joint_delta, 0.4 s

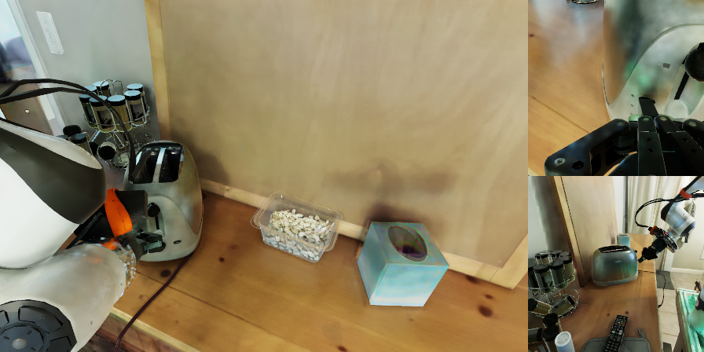R joints -28 -21 -28 -162 57 123 49, 337 -167 107, 66 49 -56, 59 -80 -1, 0. Camera 93 -550 549, 73 34 -59, 46 -89 5

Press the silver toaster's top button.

R499501497503491499502500
